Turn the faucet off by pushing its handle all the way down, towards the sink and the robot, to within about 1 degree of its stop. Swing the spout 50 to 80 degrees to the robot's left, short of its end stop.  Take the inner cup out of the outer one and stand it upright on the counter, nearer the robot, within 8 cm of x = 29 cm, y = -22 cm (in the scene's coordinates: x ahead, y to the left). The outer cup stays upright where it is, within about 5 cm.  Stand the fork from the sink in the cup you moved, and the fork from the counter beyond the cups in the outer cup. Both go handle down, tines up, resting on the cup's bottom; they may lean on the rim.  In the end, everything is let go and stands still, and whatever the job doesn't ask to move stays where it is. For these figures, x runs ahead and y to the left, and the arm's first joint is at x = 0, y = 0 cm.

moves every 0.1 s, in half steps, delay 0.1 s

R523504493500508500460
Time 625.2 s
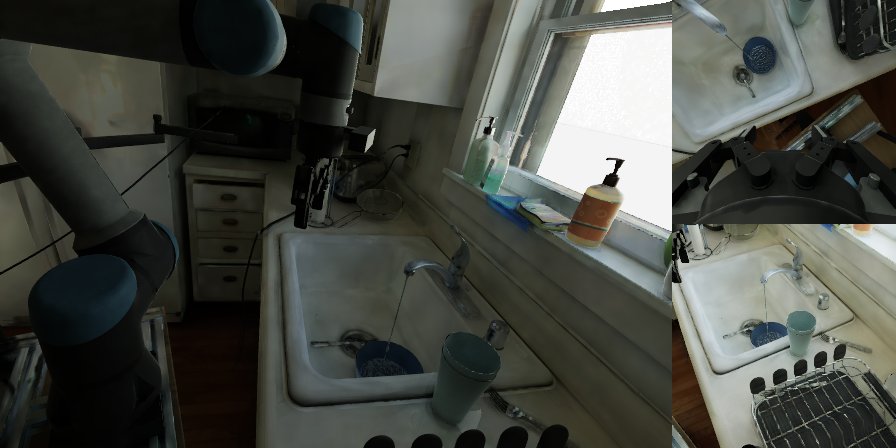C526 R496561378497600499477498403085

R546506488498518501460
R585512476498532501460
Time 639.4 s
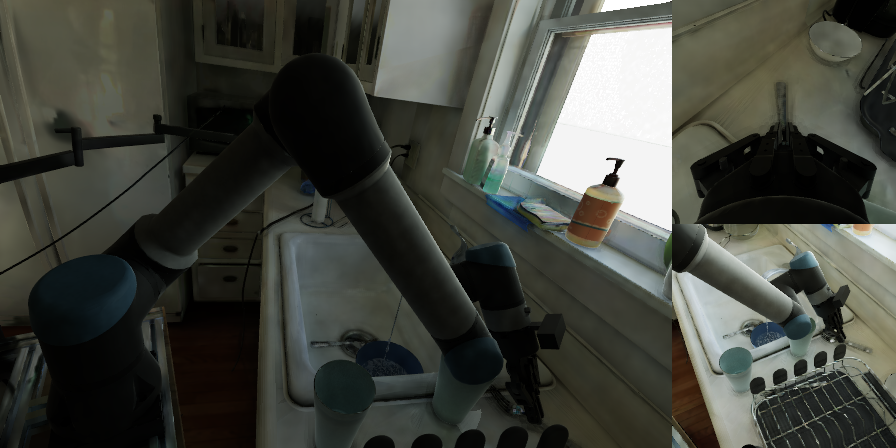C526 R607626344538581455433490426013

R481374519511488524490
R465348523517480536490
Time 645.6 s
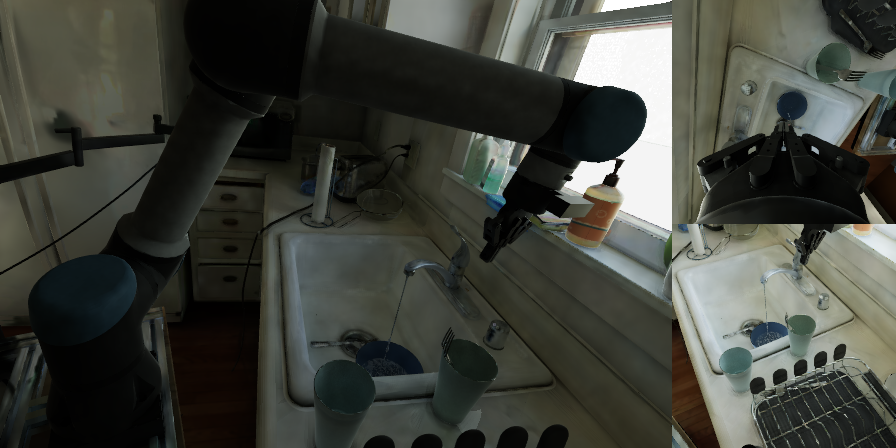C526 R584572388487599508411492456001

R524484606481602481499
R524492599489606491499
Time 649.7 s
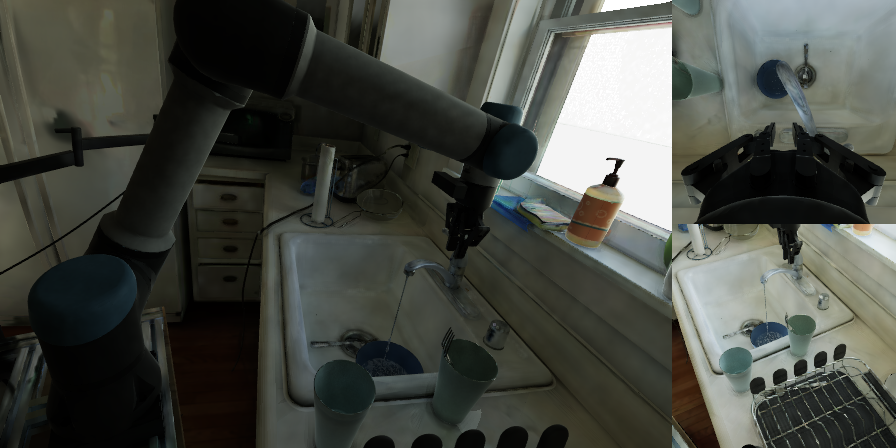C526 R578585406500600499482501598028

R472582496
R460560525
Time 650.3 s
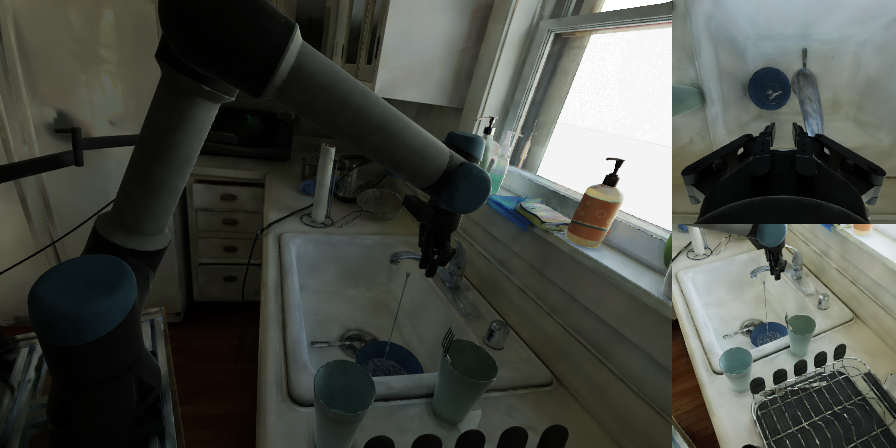C526 R565599413500600499482501598028

R453496594
R461496598
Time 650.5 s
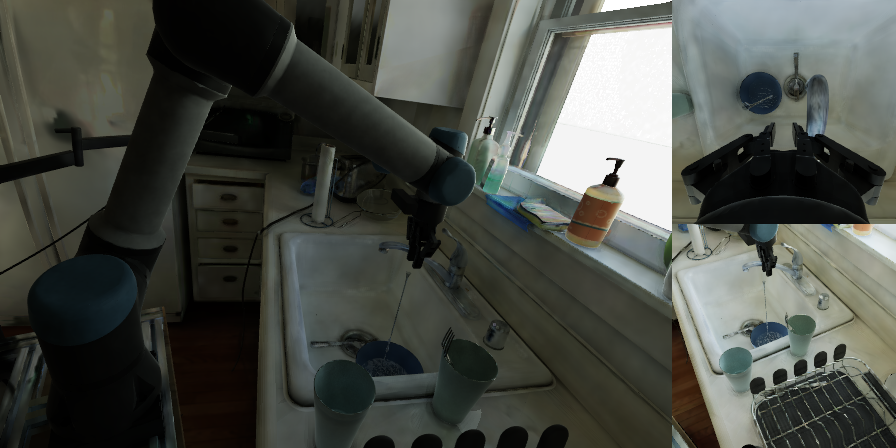C526 R560599421500600499482501598028

R475496602
R482498604
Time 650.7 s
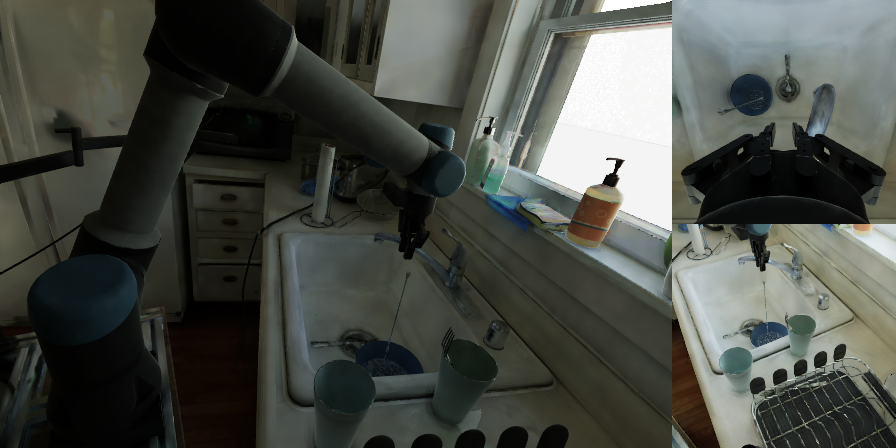C526 R557599430500600499482501598028

R498500603
R506500603
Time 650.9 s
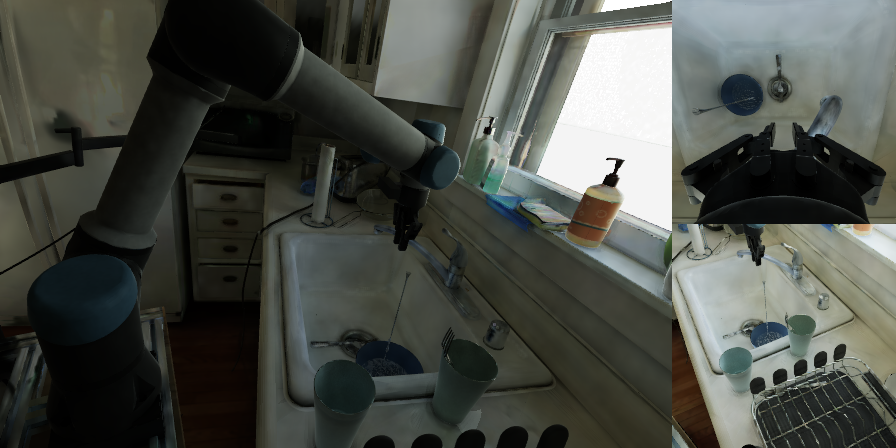C526 R556599440500600499482501598028

R513500584
R513500563
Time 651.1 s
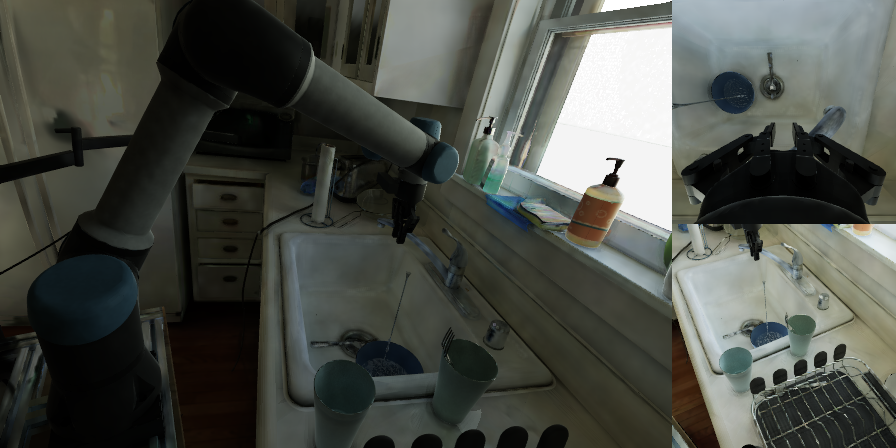C526 R556599449500600499482501598028

R509502529
R504502511
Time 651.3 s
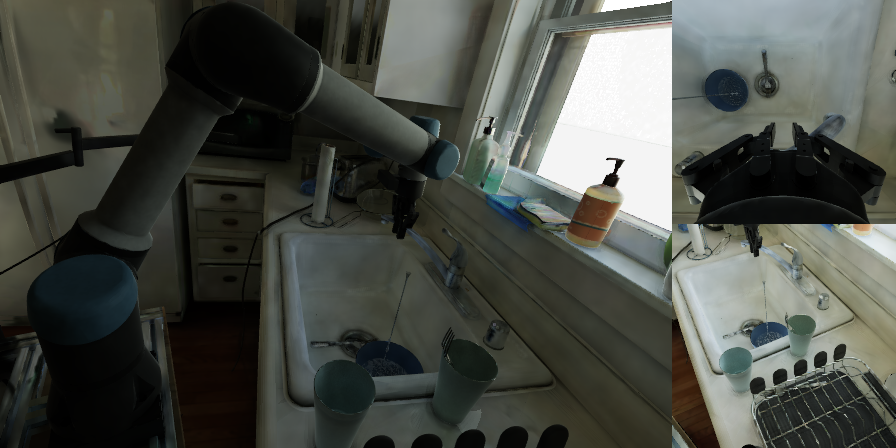C526 R558598454500600499482501598028

hold
hold
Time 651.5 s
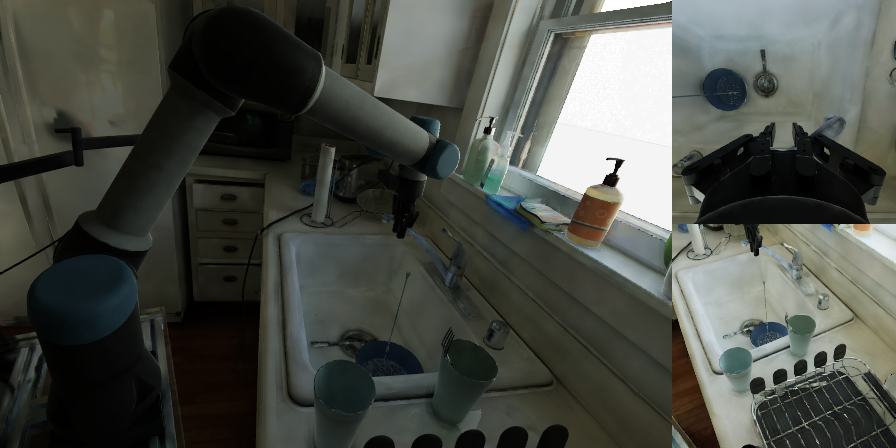C526 R558599455500600499482501598028

hold
R488502481
R474504462
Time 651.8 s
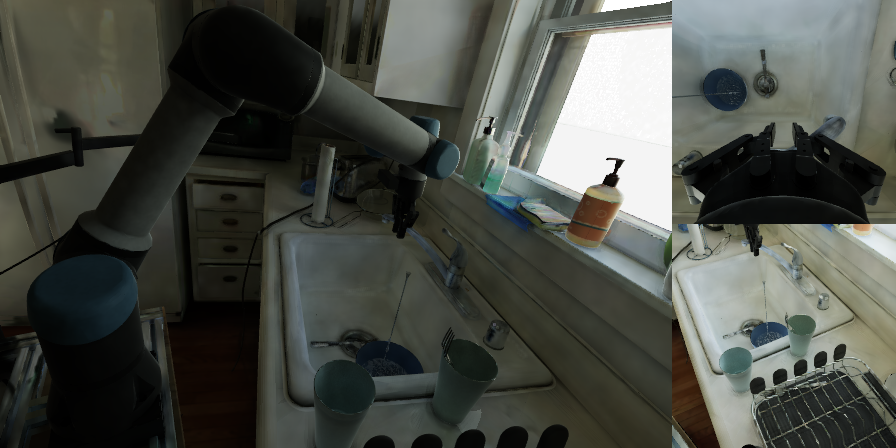C526 R557599455500600499482501598028

R452520437499500504500
R437536425499500509500
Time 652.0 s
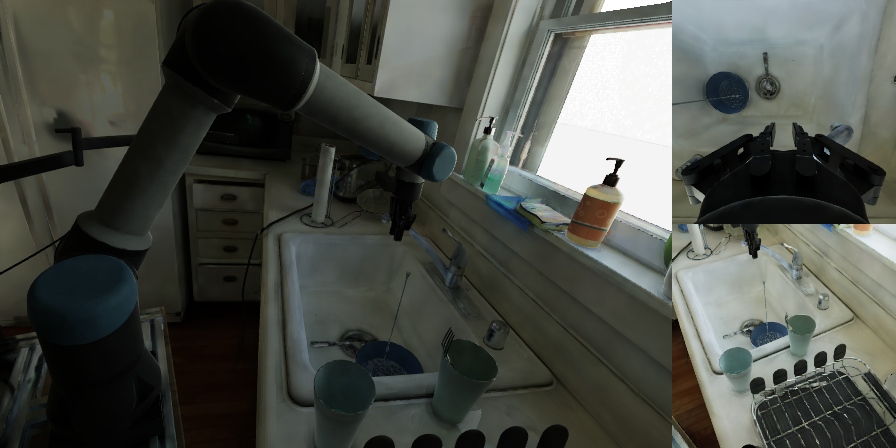C526 R554600451500600498482501598028

R432560422496500514500
R437574430492500515500
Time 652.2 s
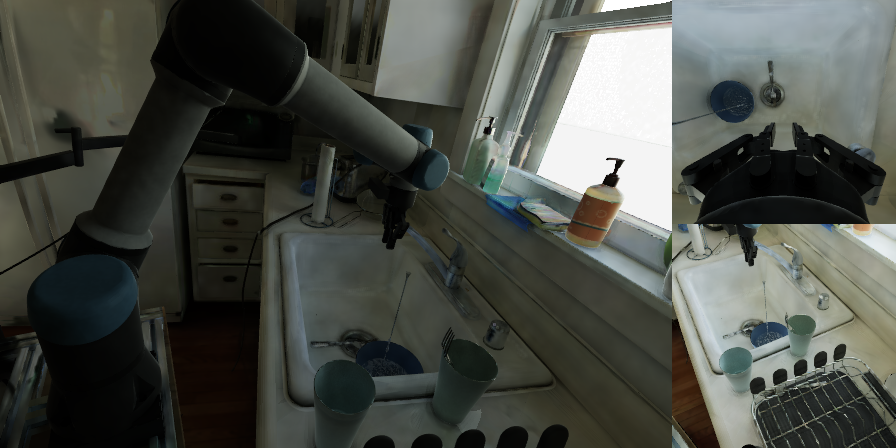C526 R548604444496600498482502598028

R448596447491500519500
R455608457490498522500
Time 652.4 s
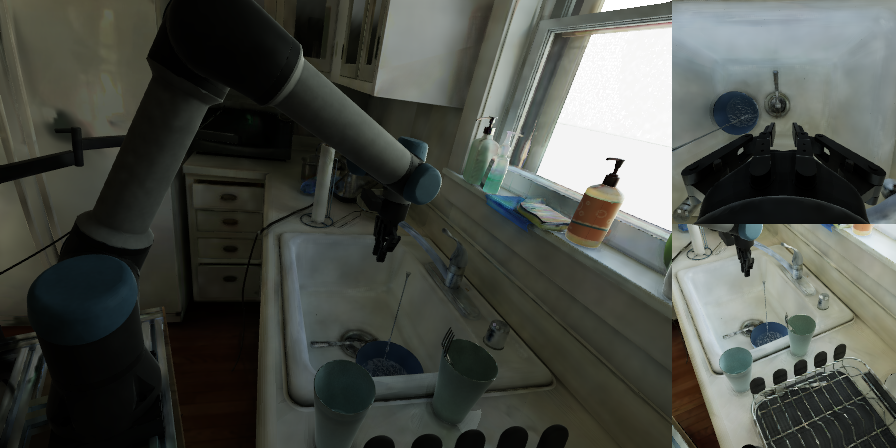C526 R542612438490599495482503598028

R468624470489498526500
R471630473487498527500
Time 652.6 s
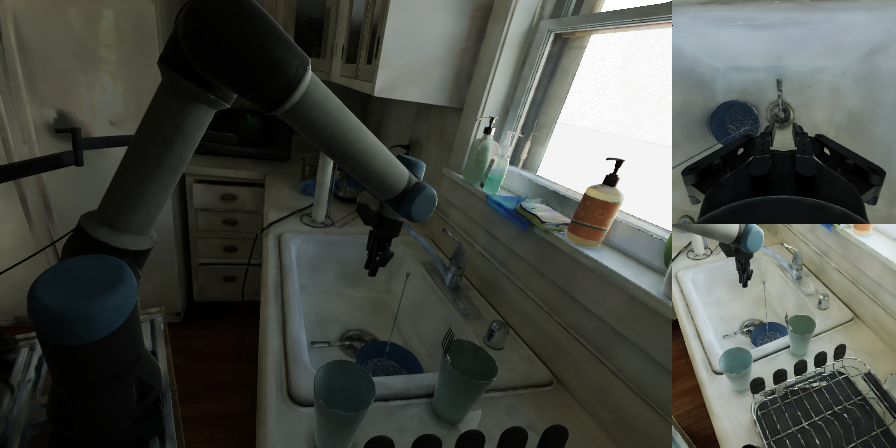C526 R538625434481598491480506598028

R475636479488500529500
R475636479487500527500
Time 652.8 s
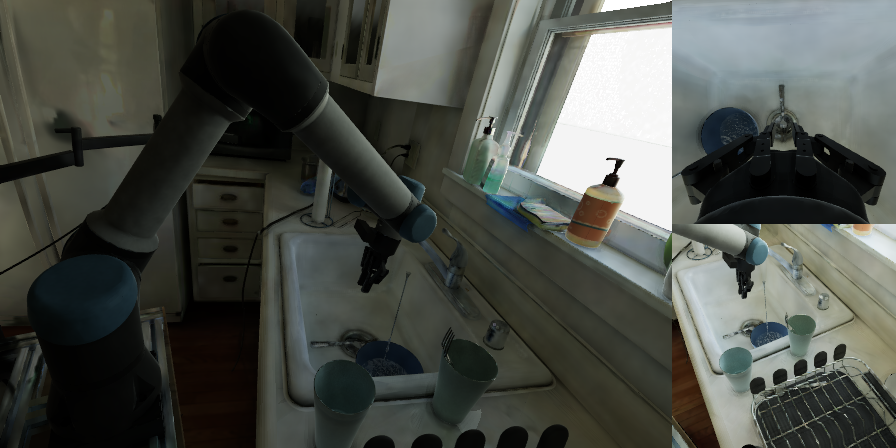C526 R535638432472595487479508598028

R480626481489498526500
R480616481491498524500
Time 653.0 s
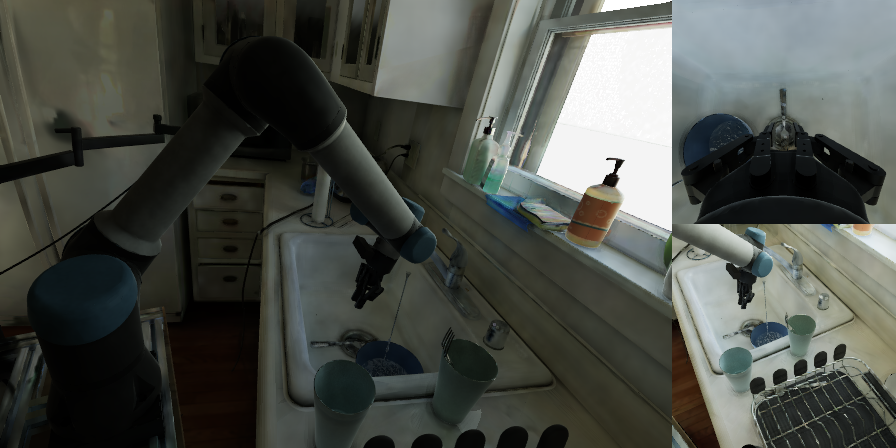C526 R533647430466593484479509597028

R485584486493498517500
R489560491495500512500
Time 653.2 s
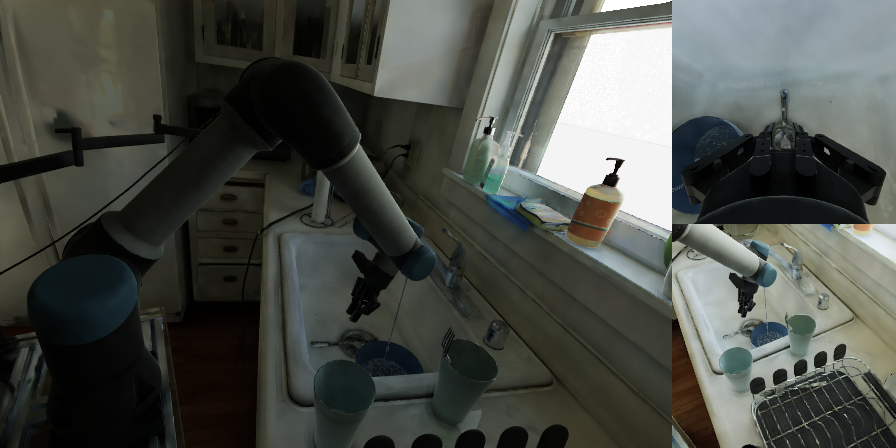C526 R532657429460590481477511597028

R496526495
R499512498
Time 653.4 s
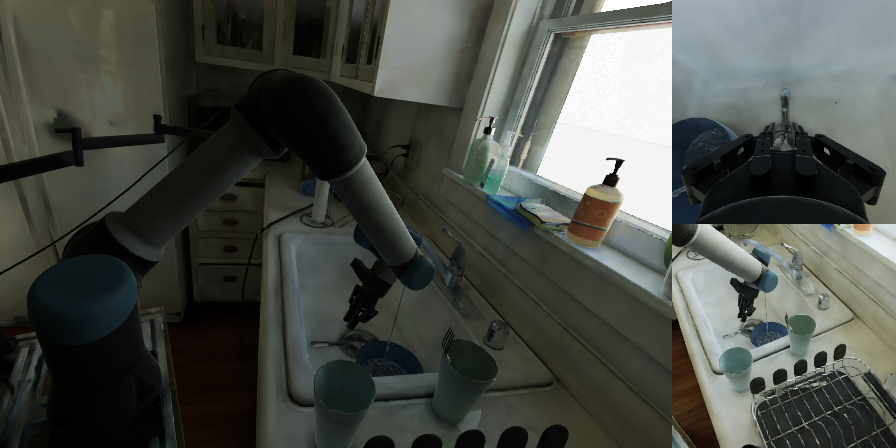C526 R531662428457588479477511597028

hold
hold
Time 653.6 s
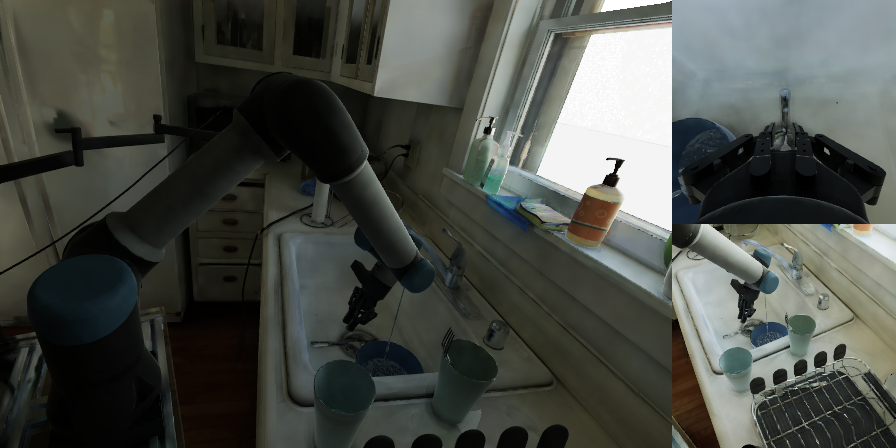C526 R531663428456588480477511597028

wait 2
R504518499
R508538500499498498500
R511560501
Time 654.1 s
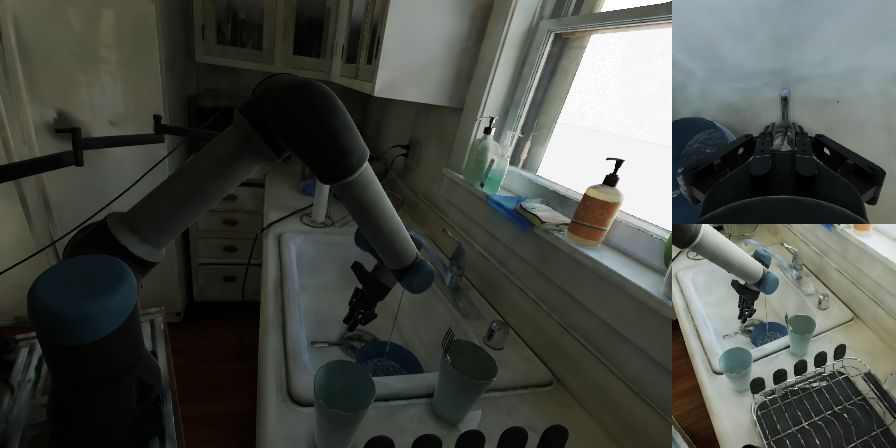C526 R531664428456588479477511597028

R513566502501498496500
R509552503
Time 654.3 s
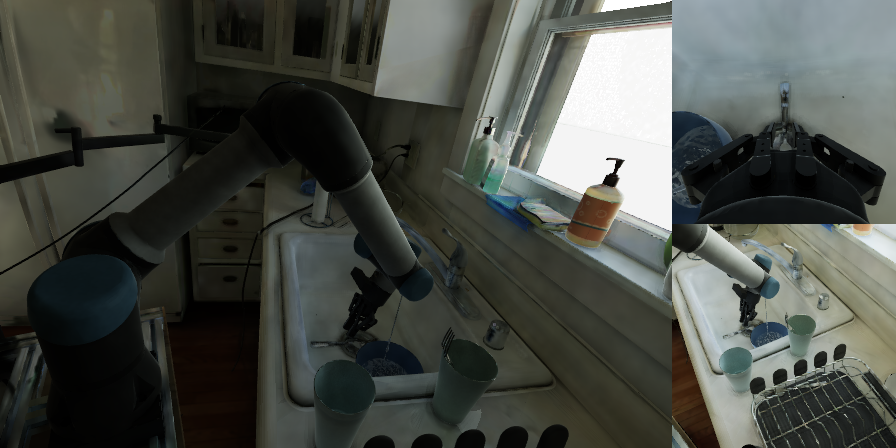C526 R532670428457588479476511596028

R507536502
R504522501
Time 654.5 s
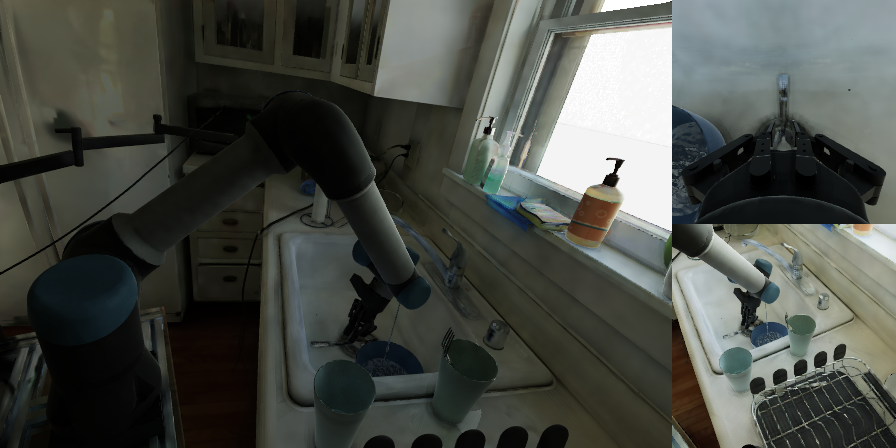C526 R533675428458589479476511596028

R504520501
R504510501
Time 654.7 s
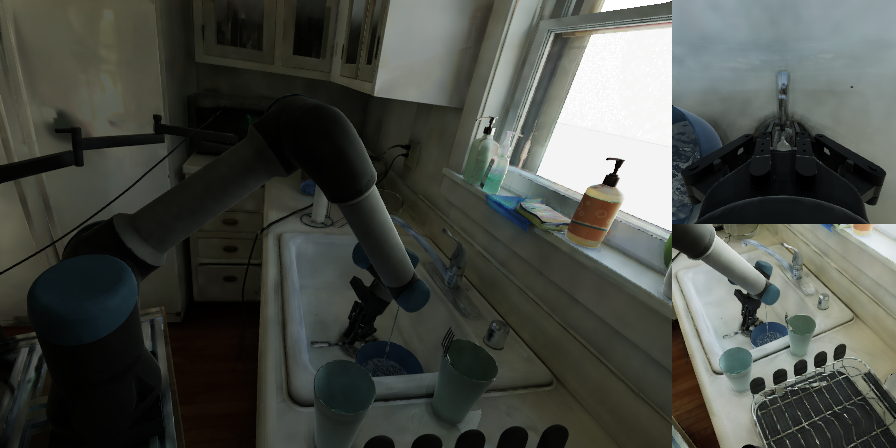C526 R533677429458589479476511596028

R504506499
hold
